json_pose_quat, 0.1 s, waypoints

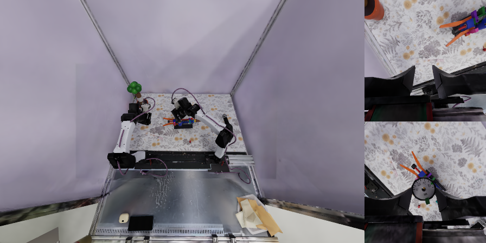R 317 30 213, 41 53 -74, 76 -65 -5, 70. L 269 292 202, 54 -19 -82, -33 -94 0, 50. Camera -175 -4 972, 50 0 -87, 1 -100 0
{"right": {"position": [0.317, 0.030, 0.213], "rotation": [0.170, -0.851, -0.381, -0.320], "gripper": 0.070}, "left": {"position": [0.269, 0.292, 0.202], "rotation": [0.051, 0.940, -0.159, 0.297], "gripper": 0.050}}

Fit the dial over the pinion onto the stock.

{"right": {"position": [0.316, 0.019, 0.192], "rotation": [0.145, -0.854, -0.389, -0.313], "gripper": 0.028}, "left": {"position": [0.269, 0.295, 0.202], "rotation": [0.051, 0.940, -0.158, 0.298]}}
